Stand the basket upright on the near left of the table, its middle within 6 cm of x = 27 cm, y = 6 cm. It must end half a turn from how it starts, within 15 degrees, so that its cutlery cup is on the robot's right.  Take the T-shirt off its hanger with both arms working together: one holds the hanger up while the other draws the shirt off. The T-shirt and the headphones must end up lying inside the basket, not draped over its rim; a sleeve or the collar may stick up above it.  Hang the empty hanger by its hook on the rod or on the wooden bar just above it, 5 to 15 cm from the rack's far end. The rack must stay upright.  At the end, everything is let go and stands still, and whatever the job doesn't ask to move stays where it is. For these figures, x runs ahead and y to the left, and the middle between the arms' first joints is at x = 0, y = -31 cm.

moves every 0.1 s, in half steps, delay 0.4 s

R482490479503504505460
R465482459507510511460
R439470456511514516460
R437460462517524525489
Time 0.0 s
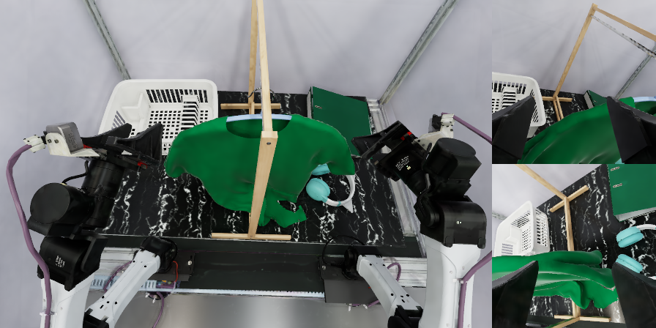C560 R577632342486535593580559489086 L449601334521476595586459471087

R455458483516536528493
R469448498520548536500
R472436503524552542500
R466428508527548547500
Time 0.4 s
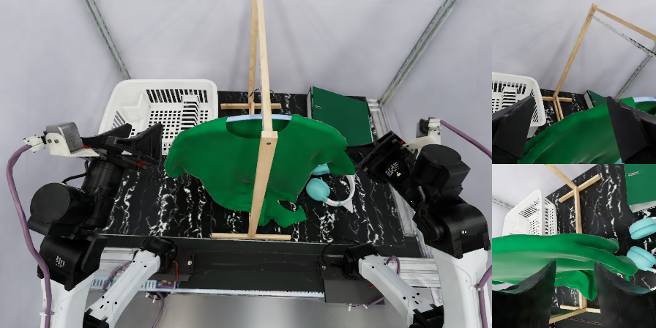C560 R566631336478533592579561497041 L449601334521476595586459471087

R464422513529544552500
R480428523524542548500
R469434517521534551500
R451444507518526552500
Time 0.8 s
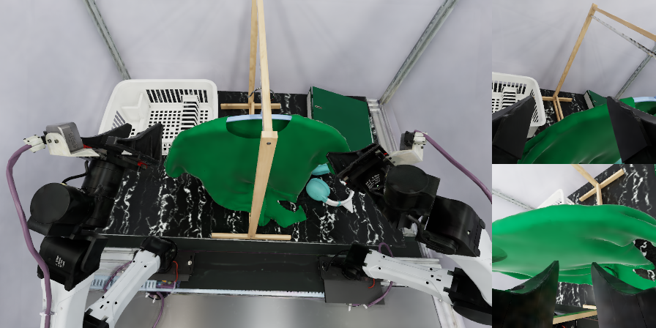C560 R552627331477525594572570499038 L449601334521476595586459471087

R457458503513518544500
R449466502510516546500
R445470501509516549500
R456478500508512540500
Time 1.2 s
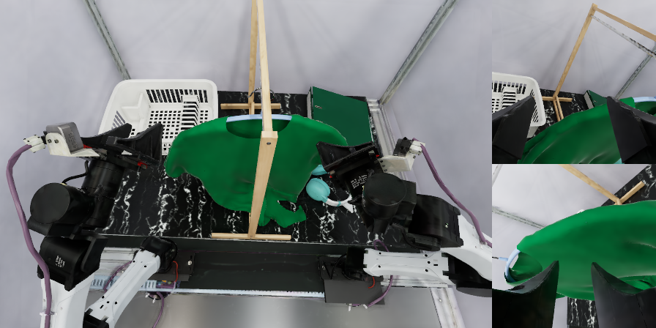C560 R545619332487512598556583498038 L449601334521476595586459471087

R454478499505510542500
R461478502503510541500
R466478499504508539500
R465480497504506537500
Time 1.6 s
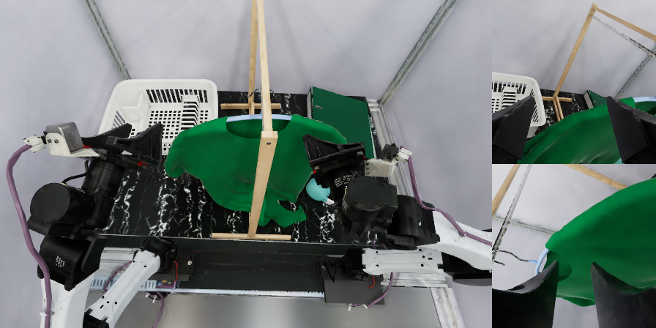C560 R536614332490505599539592500038 L449601334521476595586459471087

R472482497503506535500
R475488498502506532500
R475496498500504525500
R478498497501502522500
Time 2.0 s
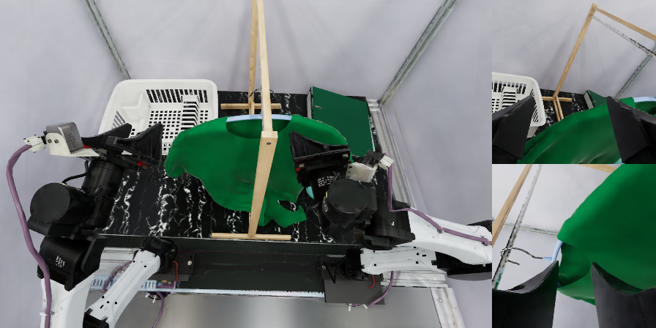C560 R528612333493501600524597500038 L449601334521476595586459471087

R480498496500502519500
R481498494500502519500
R478502495501502517500
R483502494500500513500
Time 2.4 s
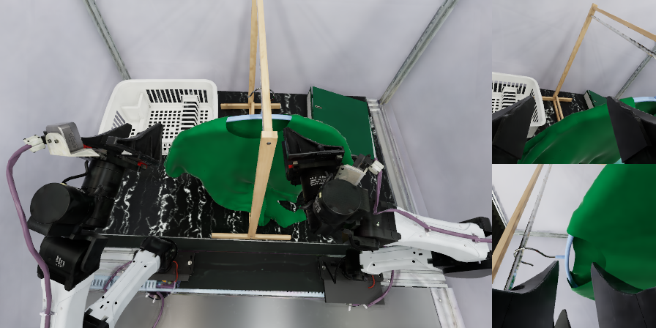C560 R524610333495499600510600501038 L449601334521476595586459471087

R491502495501500511500
R495504496
R495508496
R496510494
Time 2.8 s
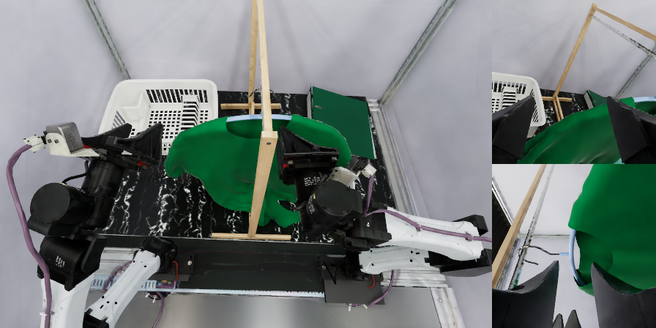C560 R521609333496498600501600502038 L449601334521476595586459471087

R496512494
R495512496
R497506497
hold
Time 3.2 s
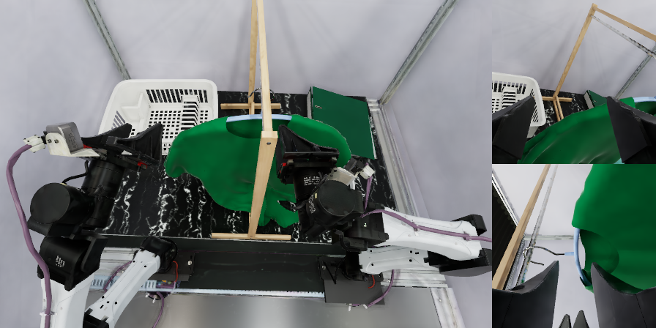C560 R521608333496498600496600502038 L449601334521476595586459471087

hold
hold
hold
R489498520
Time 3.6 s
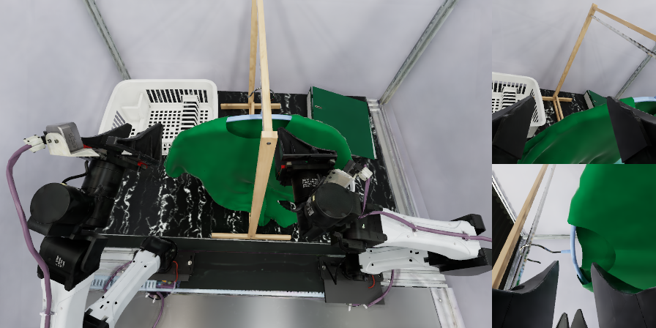C560 R521610332496498600497600502038 L449601334521476595586459471087

R477492537
R475490549
R475484551
R482480542499494502500
R487478540501494504500
R487478540501494504500
R488482536501494503500
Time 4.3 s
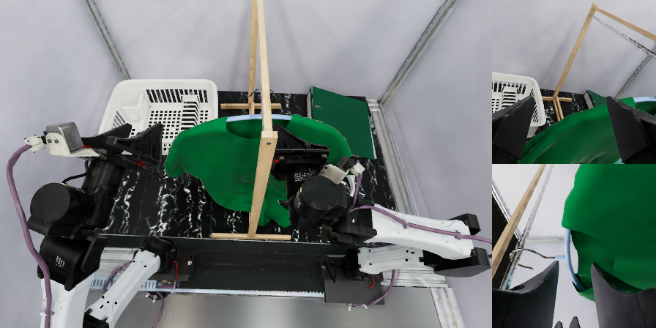C560 R518611337499499600499600501038 L449601334521476595586459471087

R487482525501494503500
R491480514501494504500
R496478507503494505500
R501476504503496505463
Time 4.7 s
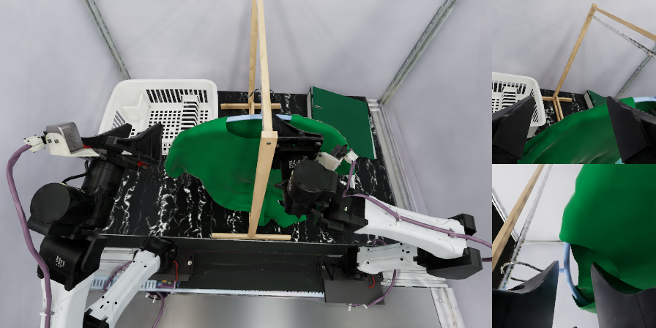C560 R516611343499499600500600501038 L449601334521476595586459471087

R503478503503496505463
R503482503501496503474
R503502505498500493494
R503502505499500496494
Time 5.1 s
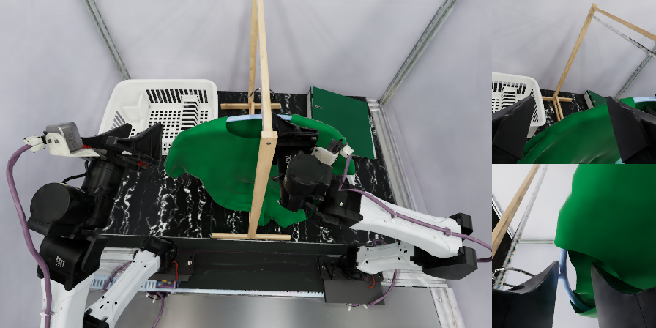C560 R515611346497499600500600501032 L449601334521476595586459471087

R503502505499500496494
R503502503
hold
R502492501
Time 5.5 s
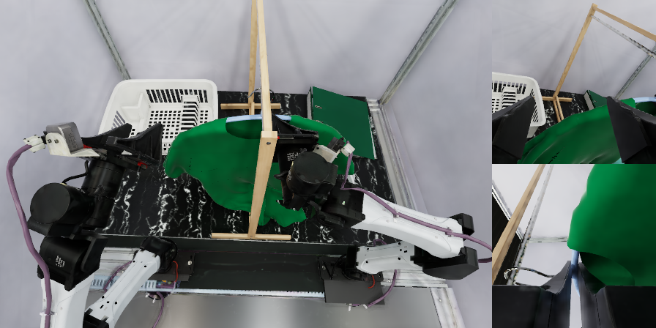C560 R515608345496498600496600502007 L449601334521476595586459471087

R502484501500502500494
R506480500500500506494
R506478500501500515494
R509478499501500522494
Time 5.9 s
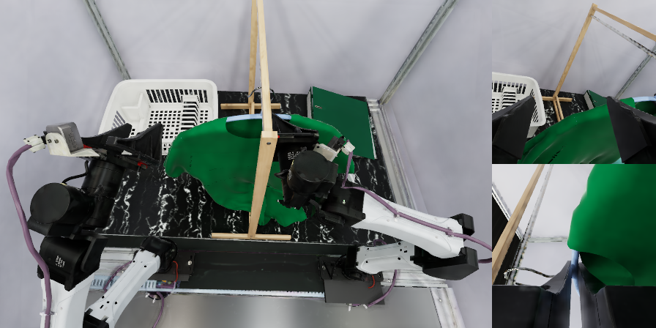C560 R515608346495498600496600502007 L449601334521476595586459471087

R513476500502500526494
R513476498503502524494
R513476498503502522494
R512474496504502520494
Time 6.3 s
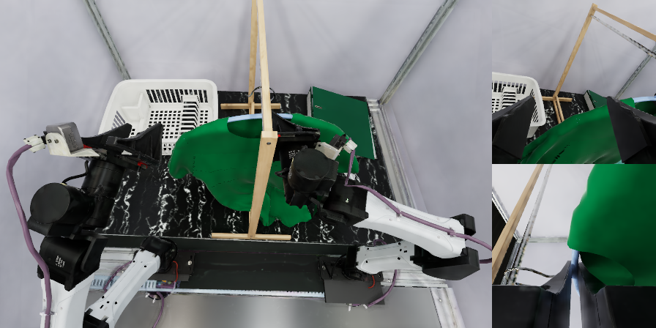C560 R515608346495499600499600500007 L449601334521476595586459471087

R510474495504500520494
R510474495503500518494
R510474495503500518494
R510474495503500518494
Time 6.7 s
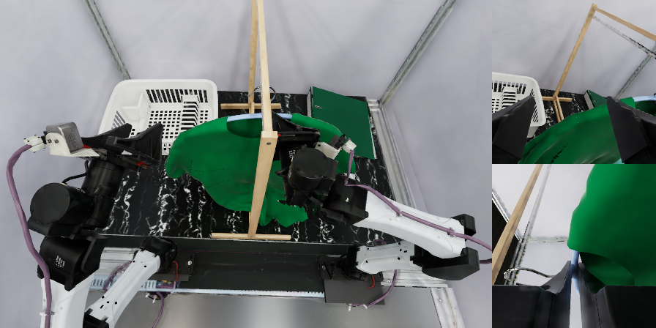C560 R515608346495500600496600500007 L449601334521476595586459471087

R510474495503500516494
R509476497504502514494
R509476497504502512494
R509478499503502509494
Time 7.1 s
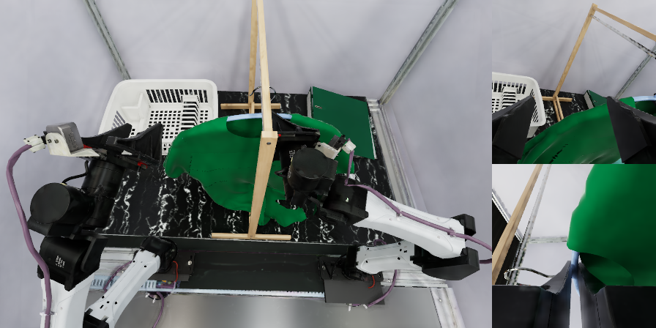C560 R515608346495500600494600500007 L449601334521476595586459471087

R506482500503500509494
R504488499503500505494
R503492499
hold
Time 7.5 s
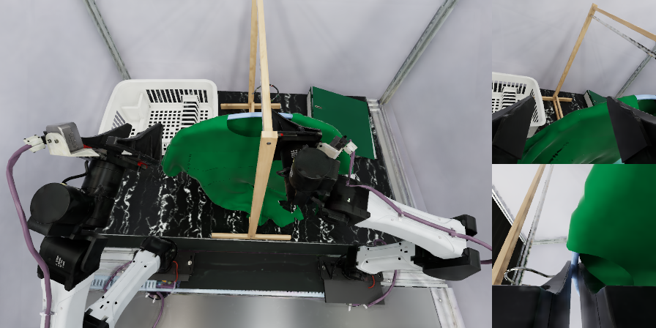C560 R516607346495500600491600500007 L449601334521476595586459471087

hold
R496504501
R496506501
R496506501
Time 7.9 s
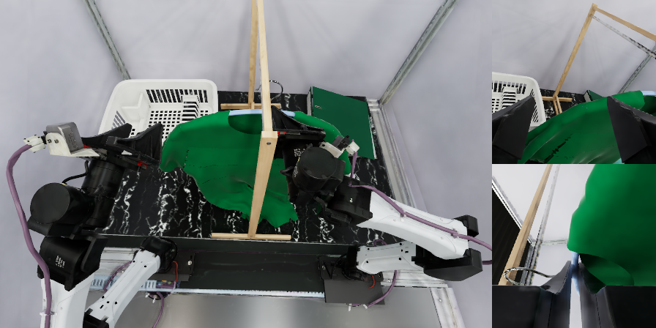C560 R517605346496498600487599501007 L449601334521476595586459471087

R497506501
R497506501
R496506501
R496506501
R496506501
R497504501
R497504501
R497504501
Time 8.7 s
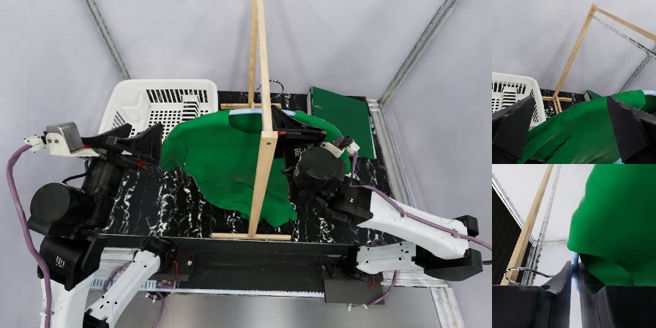C560 R517605346496498600487599502007 L449601334521476595586459471087

R497504501
R504500501499500508494
R511494499499500515494
R519490500499500516494
R525484500499500516494
R534482499499500515494
R537478496500500513494
R542478495500500513494
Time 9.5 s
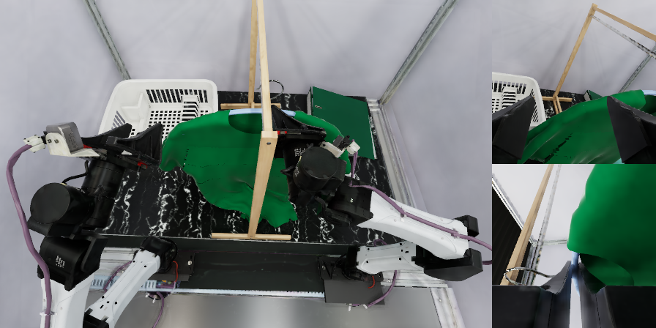C560 R517605346496498600486599502007 L449601334521476595586459471087

R546482496501500511494
R547490499500500506494 L507506511496502511469
R542498499499498502494 L515510520491504520469
R535520503499494496494 L525520534484508535477
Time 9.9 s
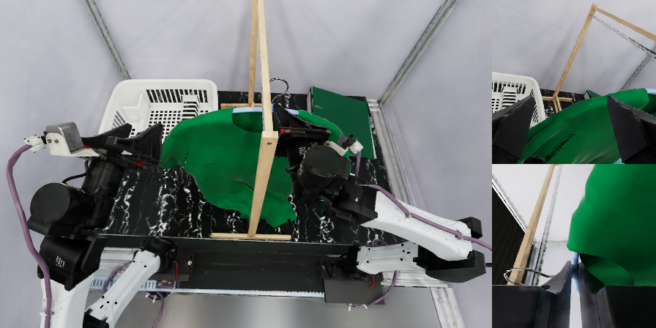C560 R519604346495498600484599501007 L449601334521476595586459471087

R527540507499492491494 L532522542480512546500
R513568519498488487494 L534526543480516553500
R500580525498484487494 L533530540480520553500
R489562522499484491494 L524522523487518540500
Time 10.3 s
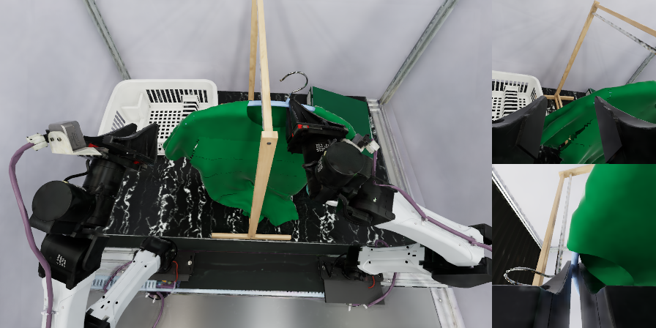C560 R528600347498497600480598503007 L449603335521479595588461472057

R475560525501478492494 L520518515489518539500
R467554529503474492494 L521516513490522537500
R467550529504474493494 L517508512493520534500
R455544540507472485494 L516514520491522533500
